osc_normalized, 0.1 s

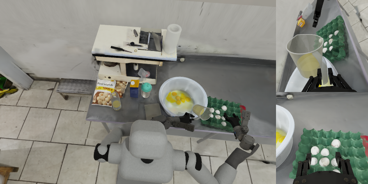R 369 -607 232, 88 -3 -48, -3 -100 1, 56. L 312 -331 241, 33 -89 -33, -74 -2 -68, 15. Camera -94 43 1288, 48 3 -88, 9 -100 1

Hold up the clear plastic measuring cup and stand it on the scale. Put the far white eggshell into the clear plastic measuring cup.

[0.081, -0.069, -0.111, 0.011, 0.039, -0.031, -0.54, 0.000, 0.000, 0.000, 0.000, 0.000, 0.000, 1.00]
